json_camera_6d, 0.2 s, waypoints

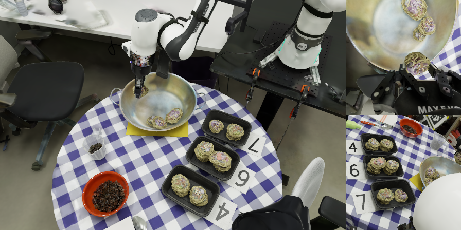R -139 -98 1061, -17 62 77, -7 77 -64, 59. Camera 958, 0 -60 -80
{"arm": {"position": [-0.139, -0.098, 1.061], "rotation": [0.984, 0.157, 0.089, -0.065, 0.769, -0.636], "gripper": 0.059}}

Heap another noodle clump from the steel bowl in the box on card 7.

{"arm": {"position": [-0.137, -0.098, 1.061], "rotation": [0.983, 0.159, 0.087, -0.068, 0.768, -0.637], "gripper": 0.020}}
